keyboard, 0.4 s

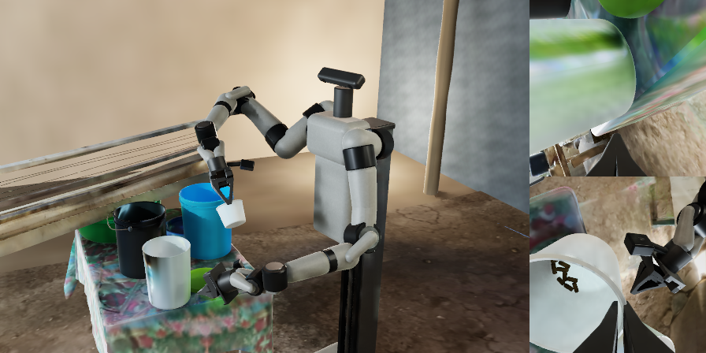R -109 652 1572, 31 80 -52, 6 -56 -82, 3. L -178 849 1384, -77 53 37, 48 85 -23, 0. Base. Camera 912, 0 34 94, 100 0 0

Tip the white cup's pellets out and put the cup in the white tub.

R> x3
